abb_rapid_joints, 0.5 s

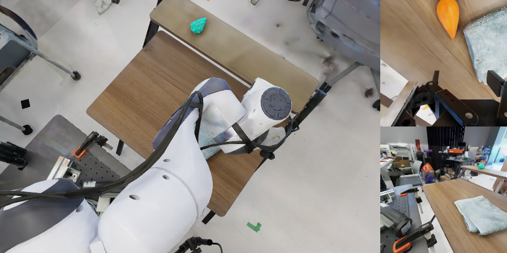R joints -47 48 34 -90 -16 135 -69, 689 -199 111, 13 20 -97, -83 56 0, 74. Camera 381 -259 948, 22 18 -96, 64 -77 0
MoveAbsJ [-47.4,48.2,33.8,-89.8,-16.0,134.7,-69.3], vmax, fine, tool0;
g_MoveTo 73.9;

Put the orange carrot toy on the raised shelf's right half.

MoveAbsJ [-50.9,52.1,33.4,-86.1,-17.5,131.4,-82.9], vmax, fine, tool0;
g_MoveTo 74.4;
